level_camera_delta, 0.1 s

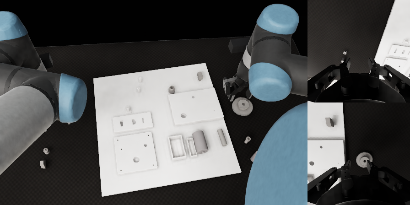R 252 690 425, 0 100 -1, 99 0 17, 45. L -257 646 316, 8 98 -19, 94 -2 33, 51. Camera 760, 0 87 50, 100 0 0

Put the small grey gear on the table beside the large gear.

R483483506501500500501 L500500500500500500499
